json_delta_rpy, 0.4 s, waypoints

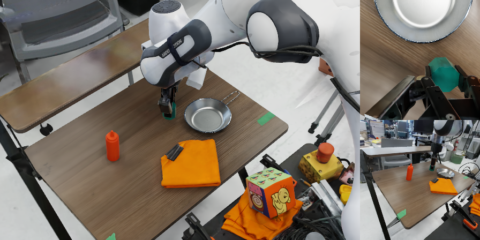R 666 -45 55, 0 0 -100, -63 77 0, 38. Camera -71 518 1030, 52 -42 -74, -63 -77 0

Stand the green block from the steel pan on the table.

{"arm": {"position": {"x": -2.2, "y": 1.0, "z": -1.8}, "rotation": {"roll": 0.1, "pitch": -0.3, "yaw": -0.1}, "grip": 0.00}}
